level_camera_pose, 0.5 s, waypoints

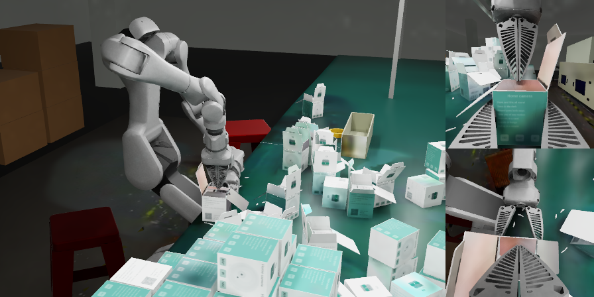R -14 740 1649, 4 95 30, 99 0 -13, 0. L -16 801 1658, -22 7 -97, -98 0 22, 98. Camera 861, 0 34 94, 100 0 0
R496685662504595530599500487000 L496700664478507403402500522098

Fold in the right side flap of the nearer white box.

R496687661503595531599501487001 L496700664478507403402500522095
